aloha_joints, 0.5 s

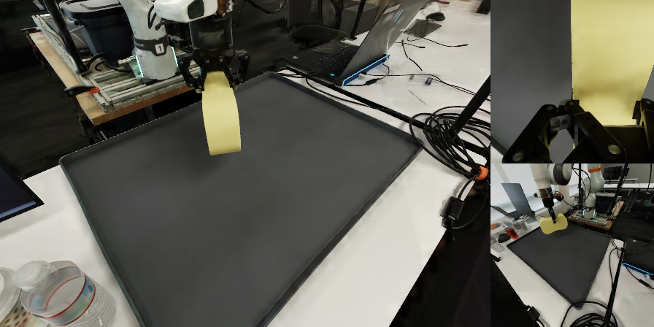R joints -22 6 12 -129 1 135 22, 524 -91 187, -1 3 -100, 53 85 2, 56. Camera 920 -363 465, -52 47 -72, 66 75 1
[-0.389, 0.099, 0.209, -2.251, 0.012, 2.355, 0.384, 0.64]

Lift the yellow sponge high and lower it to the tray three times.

[-0.354, 0.246, 0.180, -2.286, -0.072, 2.547, 0.455, 0.19]
